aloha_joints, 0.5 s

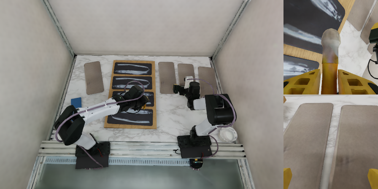R joints 0 89 21 39 -5 2, 375 -301 63, 87 6 -48, 3 -100 -7, 93. L joints -53 86 54 -17 1 -82, 232 -22 126, 37 -55 -75, 33 -68 66, 20. Camera -195 44 979, 49 -5 -87, -8 -100 1
[-0.918, 1.498, 0.944, -0.299, 0.022, -1.435, 0.22, 0.006, 1.551, 0.358, 0.683, -0.079, 0.033, 1.00]

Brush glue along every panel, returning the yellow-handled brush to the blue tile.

[-0.994, 1.690, 1.048, -0.190, -0.063, -1.533, 0.00, 0.006, 1.551, 0.358, 0.683, -0.079, 0.033, 1.00]
